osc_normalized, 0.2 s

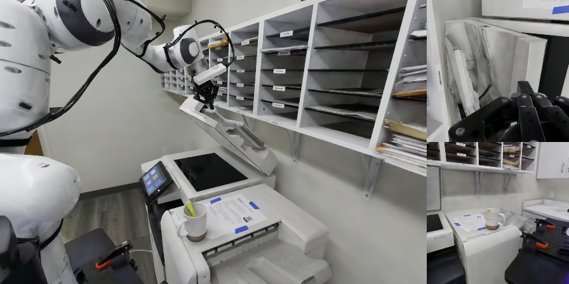R 718 193 435, 39 -8 -92, -86 31 -39, 2. Camera 11 -466 592, 70 64 -32, 68 -74 0

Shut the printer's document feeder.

[0.073, 0.015, -0.067, -0.013, -0.008, -0.005, 0.97]
